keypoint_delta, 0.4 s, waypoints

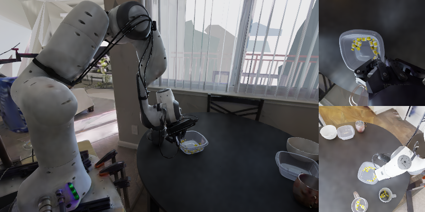R 113 560 790, 27 96 10, -91 29 -30, 17. Camera 611, 0 38 92, 100 -1 0

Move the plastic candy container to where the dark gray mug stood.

R498479496483506491513496501
